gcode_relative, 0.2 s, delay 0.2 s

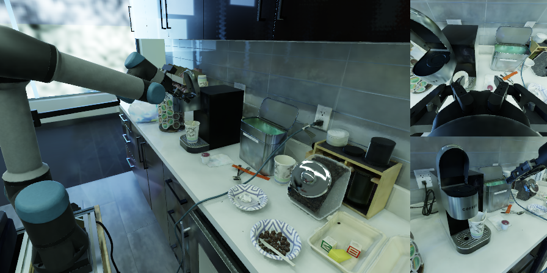R 572 305 331, 76 5 -65, 7 -100 1, 75. Camera 154 -648 599, 45 80 -41, 87 -49 0

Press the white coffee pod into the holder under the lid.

G91 G1 X10.9 Y-9.7 Z-50.0 A0.0 B0.0 C0.0 S74.3
